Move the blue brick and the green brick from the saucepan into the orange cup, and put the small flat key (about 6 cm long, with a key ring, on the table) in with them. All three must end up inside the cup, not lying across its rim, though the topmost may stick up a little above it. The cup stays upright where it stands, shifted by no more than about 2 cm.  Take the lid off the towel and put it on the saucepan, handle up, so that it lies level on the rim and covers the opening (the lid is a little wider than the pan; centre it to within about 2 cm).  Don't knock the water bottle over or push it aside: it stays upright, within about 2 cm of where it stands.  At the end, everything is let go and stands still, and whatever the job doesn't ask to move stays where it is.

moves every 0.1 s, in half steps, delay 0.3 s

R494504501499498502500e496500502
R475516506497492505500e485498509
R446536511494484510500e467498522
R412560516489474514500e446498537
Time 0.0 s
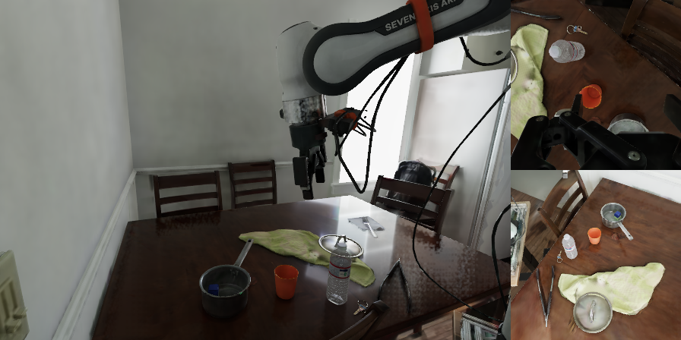C512 R536543387522597510450520416085e624459321

R386584520483466520500e427498553
R363602527482460524500e407502569
R349616538481458531500e396510583
R339624546482456533500e388518595
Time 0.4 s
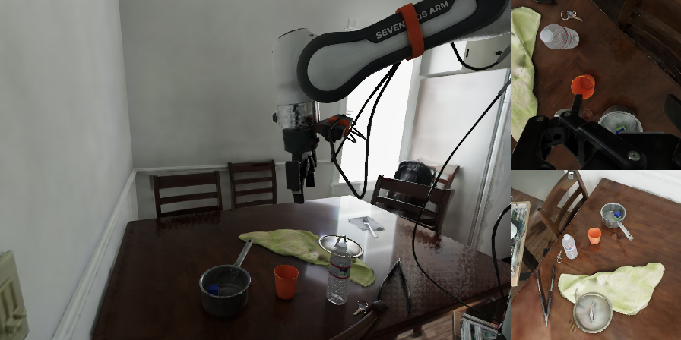C512 R528548388516598509455516412085e620459324

R336628551484456537500e385530605
R338632559488458542500e384540614
R346634564492462542500e389552617
R360632568497466543500e399562621
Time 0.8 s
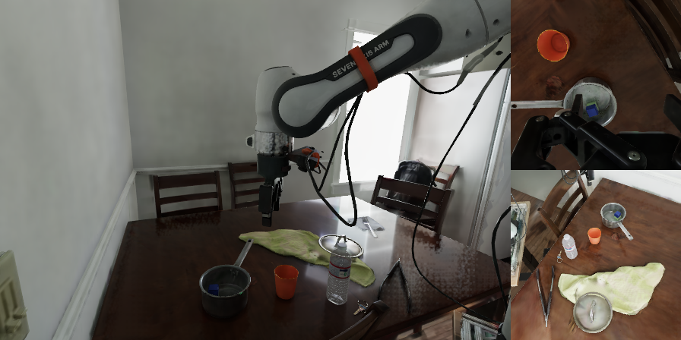C512 R508565391499600503473503404085e608460334

R377624572500472542500e411570619
R394616571503478540500e422574614
R413606571507484535500e435576603
R431594568509488531500e447572592
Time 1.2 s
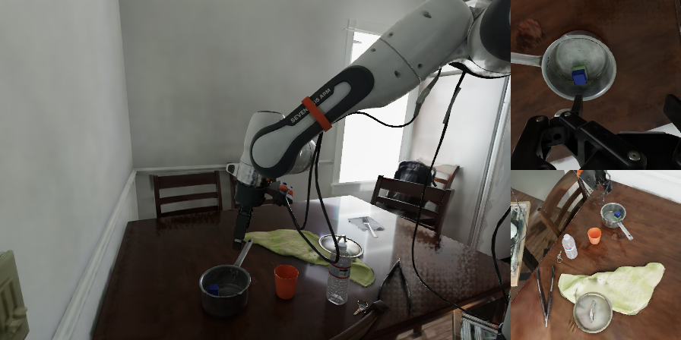C512 R487586399478598498492496400085e593467349

R446578560510492525500e460566579
R459558550509494520500e472554563
R468534536507496516500e481540545
R475512525504496512500e492524528
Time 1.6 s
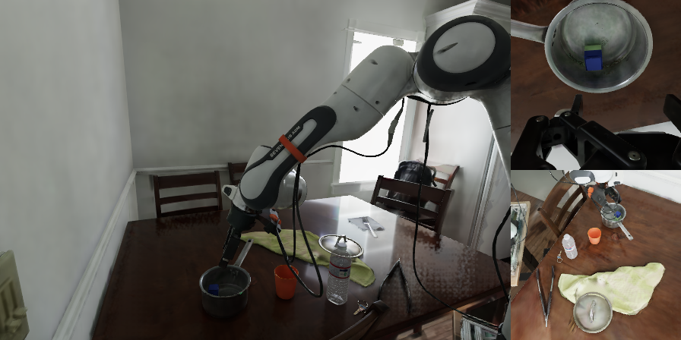C512 R477603408463593500500499400085e583476362

R480498516502498508500
R484490511501498506500
R486490510
R487492509
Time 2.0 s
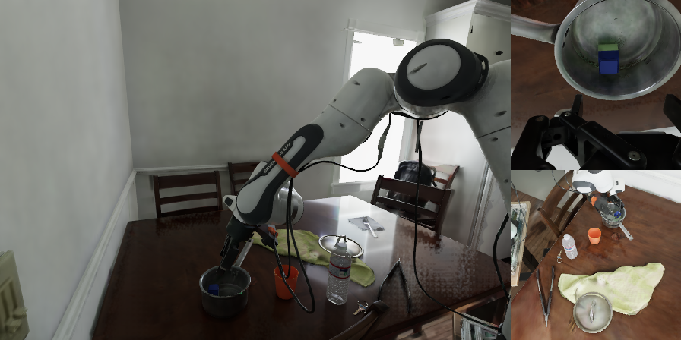C512 R474610413458591502501502400085e580482369

R490492508
R491494506
R494498506
R498502503
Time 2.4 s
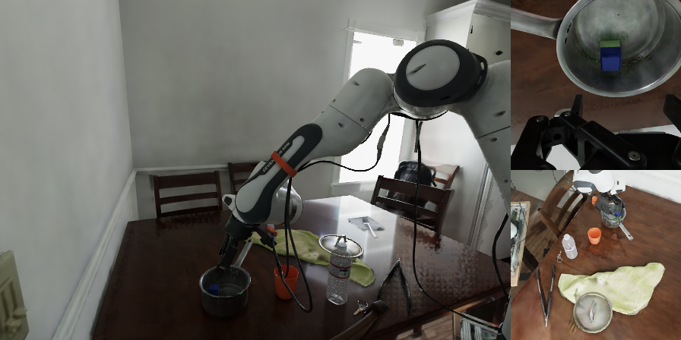C512 R473610413457590502501503400085e579482369

hold
hold
hold
hold
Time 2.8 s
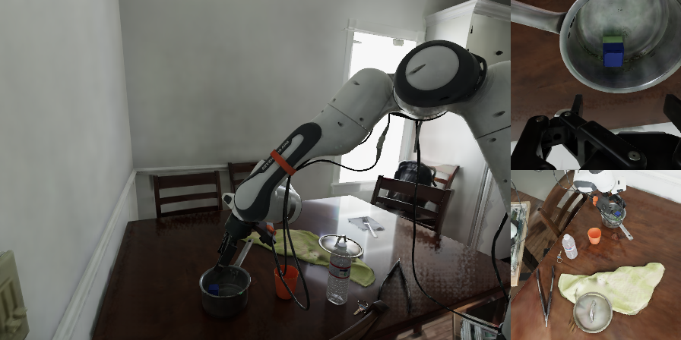C512 R473609414456590502502503400085e580482369

hold
hold
R496520502500498500471
R492544502501498498471
R485572505501498498473
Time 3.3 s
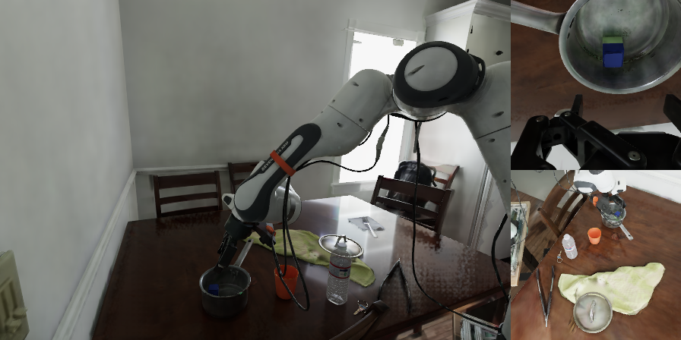C512 R472609414455590502502503400085e579483370

R480592506501496498483
R479584508502496497492
R480574509
R484560511
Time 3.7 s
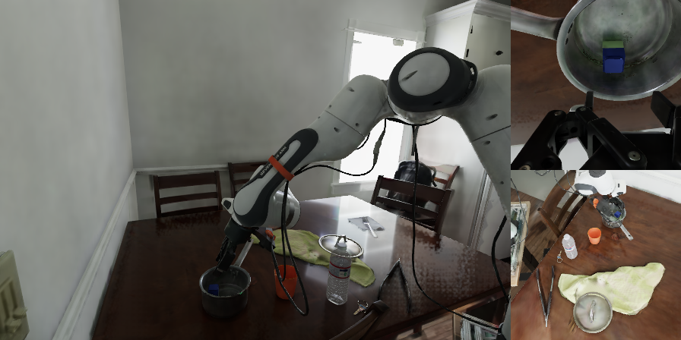C512 R472614414456590501502502400059e578486372

R487548509506498499500
R490544508506498499500
R495540504504496498500
R494538501504496498500
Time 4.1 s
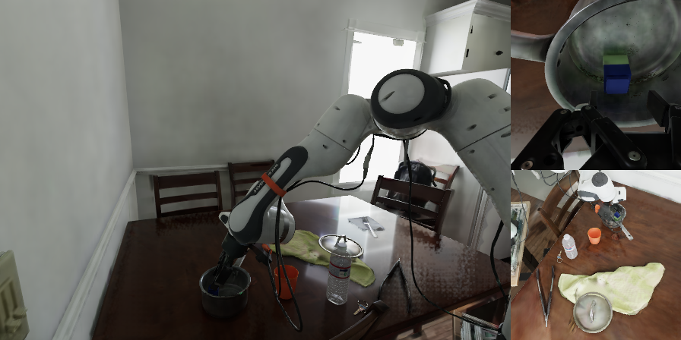C512 R470625414456590500503501400055e573493376

R496528502504496498500
R496524500506498499500
R497522498506498499500
R496522495504498498500
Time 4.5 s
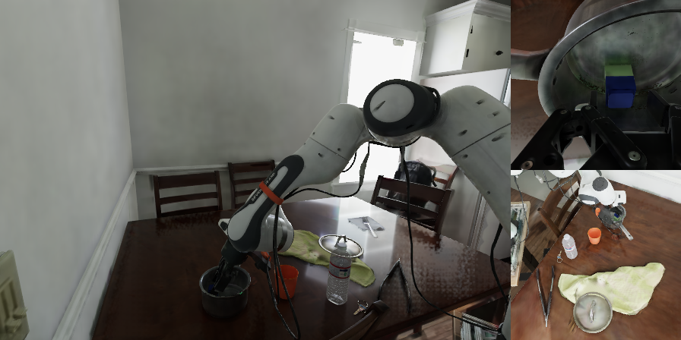C512 R470631414456590500503501400055e572497378

R496518495504496498500
R497518498504496498500
R497518498504496498500
R497520498504496498500
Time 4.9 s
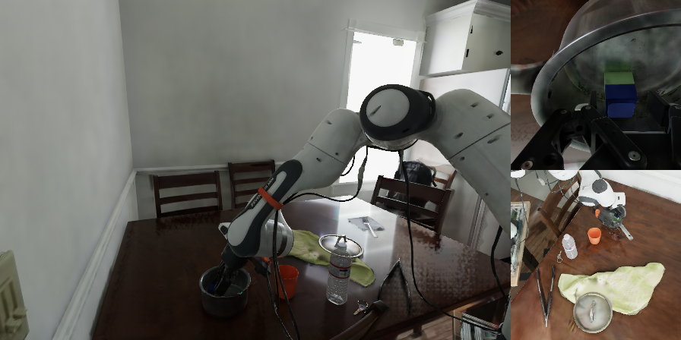C512 R470634414456590500502501400055e571499379

R497518498504496498500
R496514500504498498500
R497508501506498499500
R497504501506498499500
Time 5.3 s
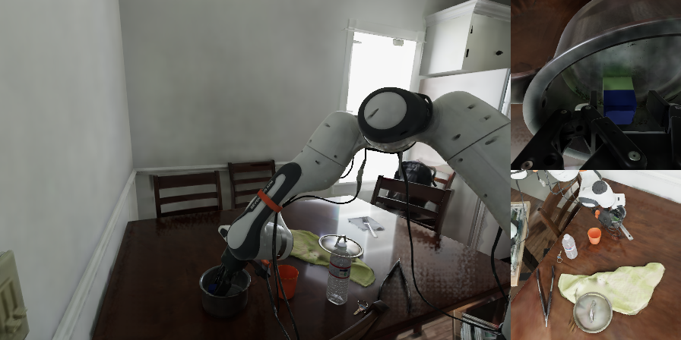C512 R470636413456590500503501400055e570500380

R497504501506498499500
R497502501504496498500
hold
hold
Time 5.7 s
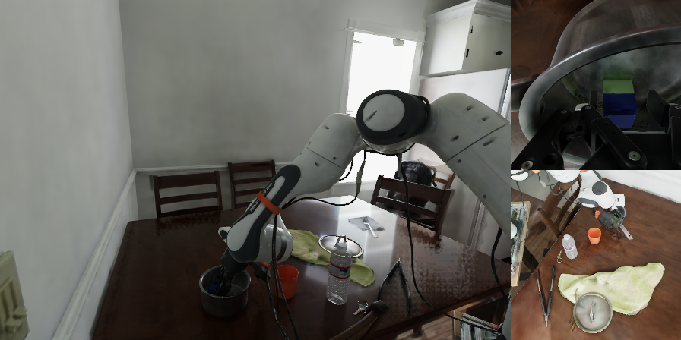C512 R470637413456590500503502400055e570501380

hold
hold
hold
hold
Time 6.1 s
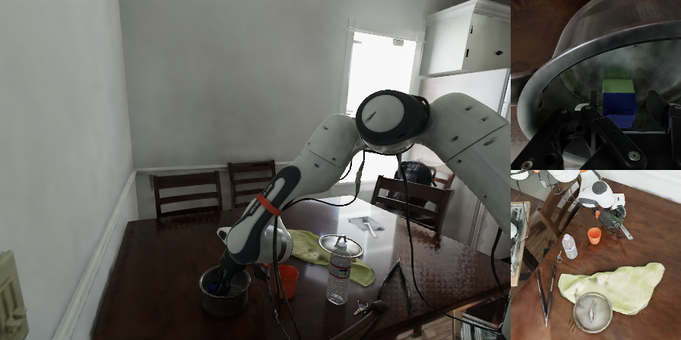C512 R469637413456590501505504400055e569501379

hold
hold
hold
hold
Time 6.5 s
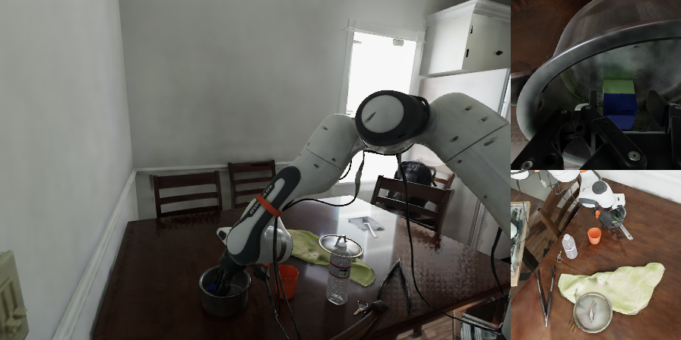C512 R469637414456590501504504400055e569502379

hold
R501500498500500500460
R501500498500500500460
R501500498500500500460
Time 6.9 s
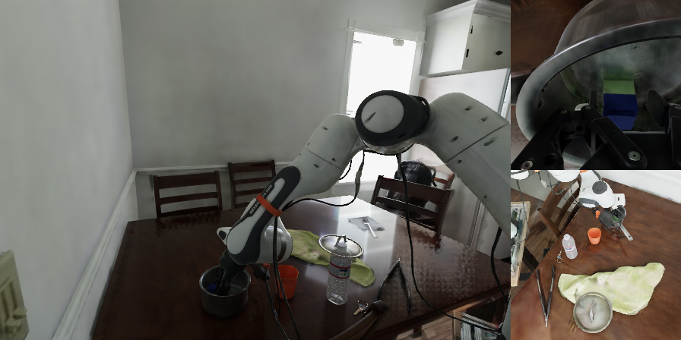C512 R469637414456590501504503400055e569502379

R501500498500500500460
R501500498500500500466
R502502497500500500468
R502502497500500500468
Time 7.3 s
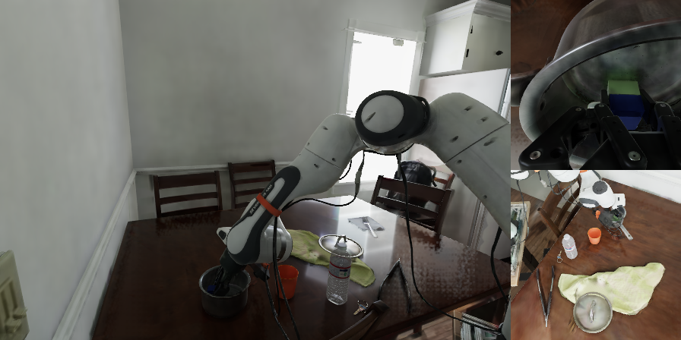C512 R469637414456590501504503400033e569502379

R502502497500500500468
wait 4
R502478497
R502454497
R504414498
R507378497
R530356497500492496490
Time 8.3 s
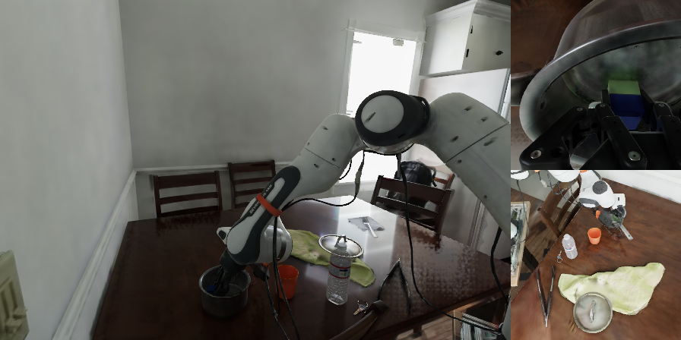C512 R469637414456590501504503400032e569501379

R556348497501484491490
R584354501501476487490
R605364506504468486490
R606384505503468488490
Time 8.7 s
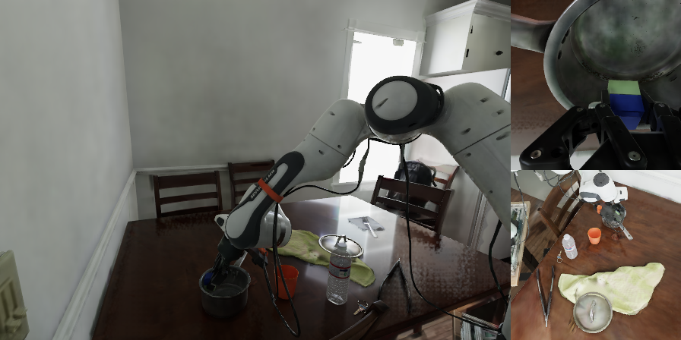C512 R468624415456590501506504400032e573494376

R598400502505468489490
R571434495504476493490
R544460490503484495490
R526480485501488498490
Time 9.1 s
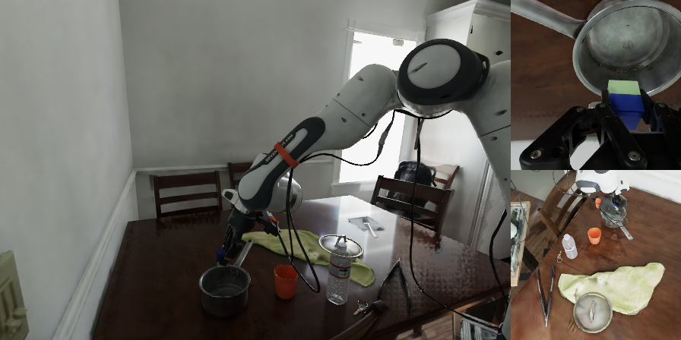C512 R478606417461592497517504402032e583480370

R516490486500490500490
R513492491502492501490
R512488496502494501490
R510486499
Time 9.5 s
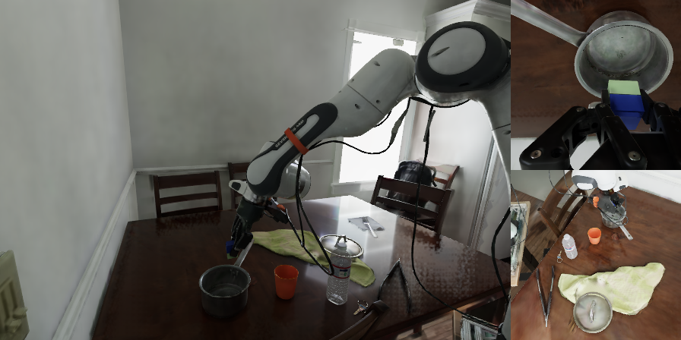C512 R484600417464593495523504403032e588476367

R507486500
R504490498
R500496496
R499500494
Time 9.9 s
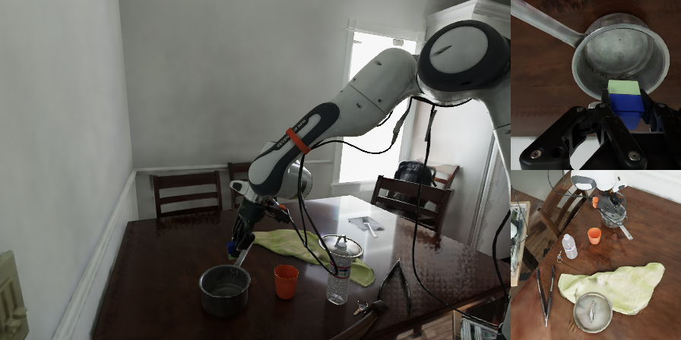C512 R485600417464593495525505403032e589475366

hold
hold
hold
hold
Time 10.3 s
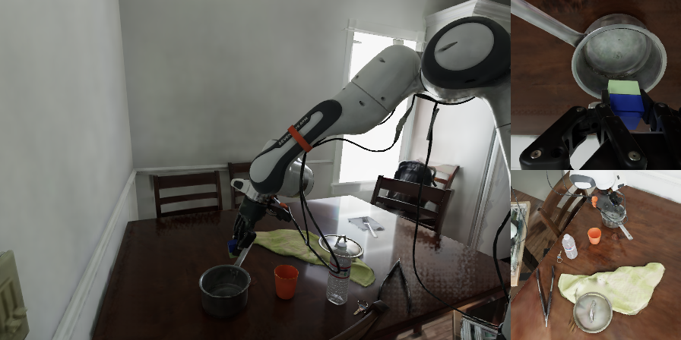C512 R486599416464593495526505404032e589474365

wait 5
R504502505501496498490e499502502
R522508509503490495490e499498497
R552516516506480490490e501494491
R584522524508470484490e505490484
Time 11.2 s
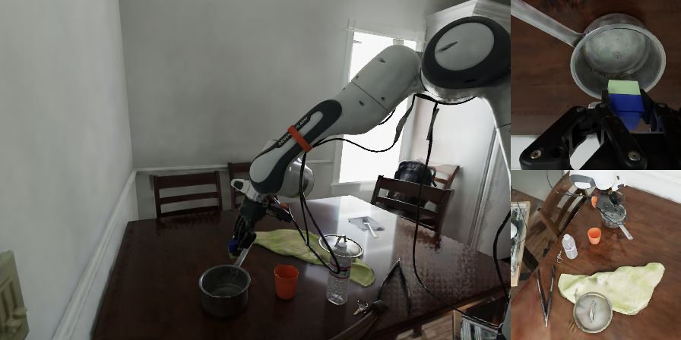C512 R486599416464593495526505403032e589474365

R611520527510460480490e509482475
R628514526509454478490e514478466
R635504521508450479490e518472460
R635496514504450482490e522472457
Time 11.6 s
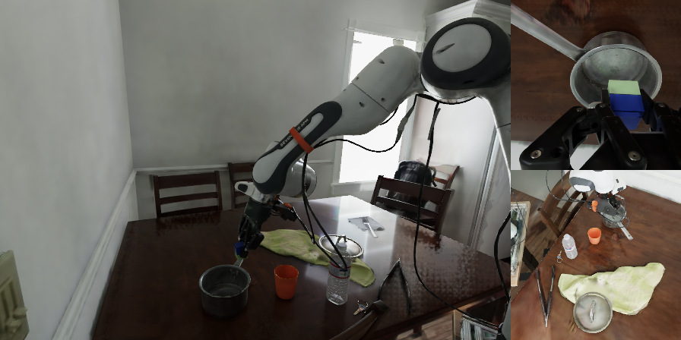C512 R493602418469595493537505407032e590474365

R628490507502452485490e524472458
R613486500500458488490e524474461
R591486493500466493490e521478466
R563488490500476496490e517482473
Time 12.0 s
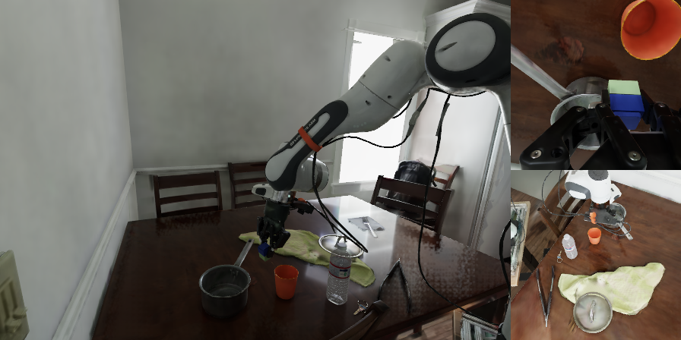C512 R512604423481598490559503419032e592472362

R535492489499486497490e510488480
R516494489501492498490
R508496491
R504498493
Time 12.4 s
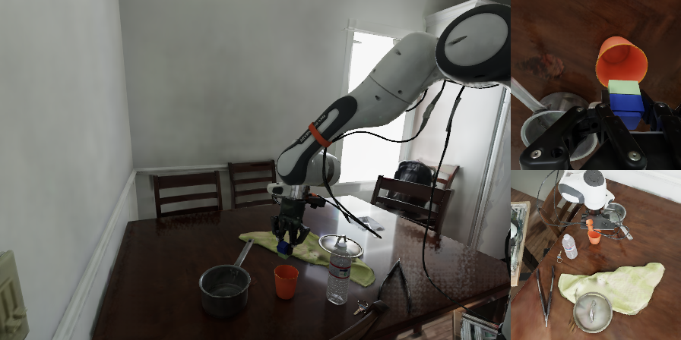C512 R525603424487598487572500430032e594469359

R505498496
R507496497
R506496499
R506496499
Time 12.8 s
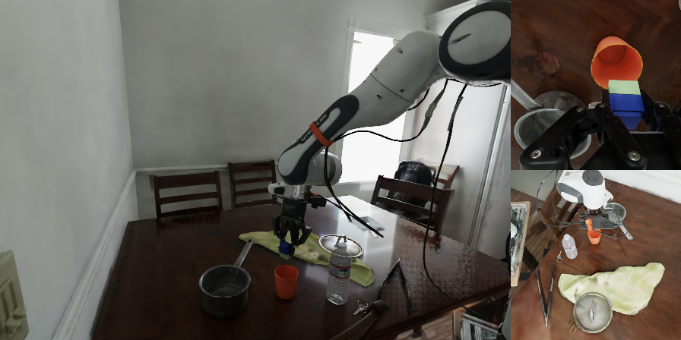C512 R526603423488598486574500432032e594468358

hold
hold
hold
hold
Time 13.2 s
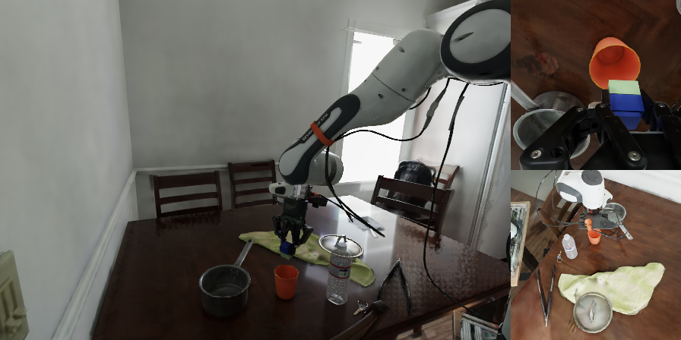C512 R527602423488598487574500432032e595468357

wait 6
R498524503
R498544503
R498570503
R494586506
R492576505
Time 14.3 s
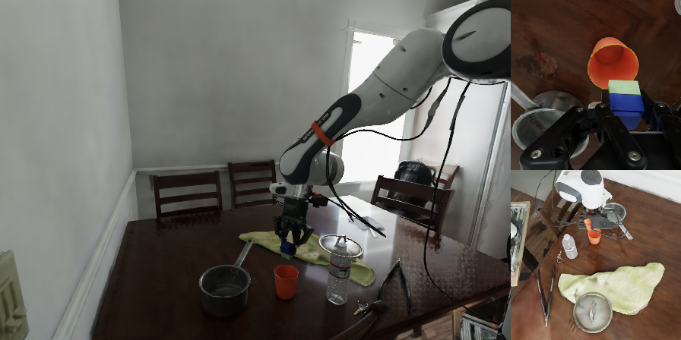C512 R527603423488598487574500432032e595468357

R490572505
R487562506
R484554507
R482538505
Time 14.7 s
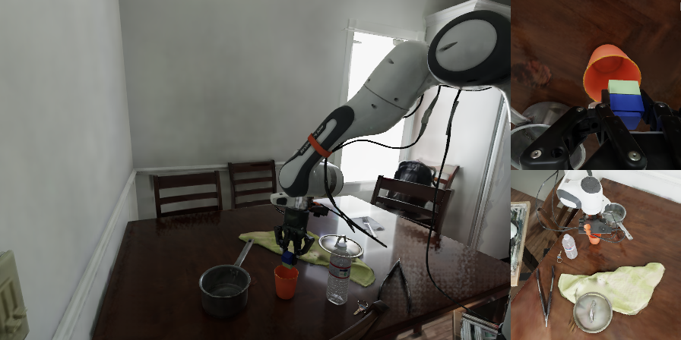C512 R529612422489598487574499432032e592471360

R481534507
R481530507
R480530509
R483526508
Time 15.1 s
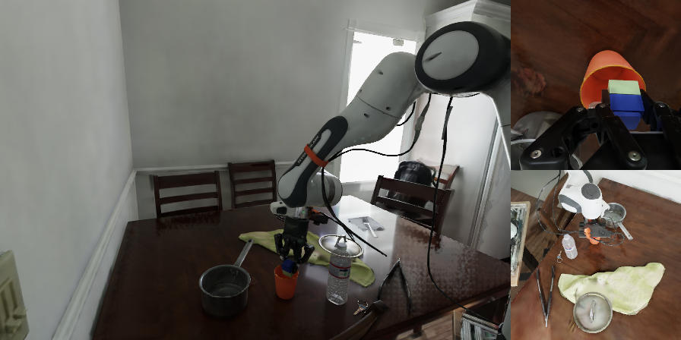C512 R529618422489599487574499433032e589473363

R482528510
R482530510
R482532510
R480530509
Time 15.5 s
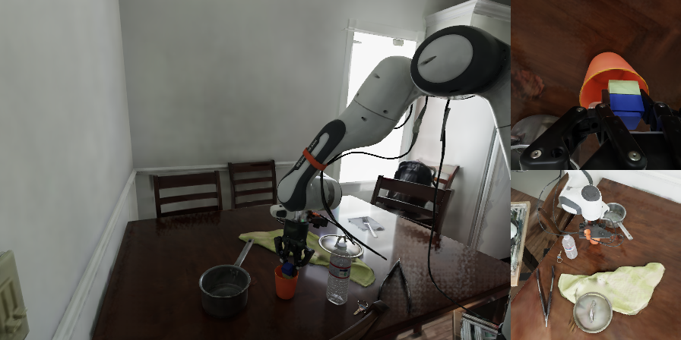C512 R529621422489599487574499433032e588474364

R480524509
R480518509
R482514510
R482512510
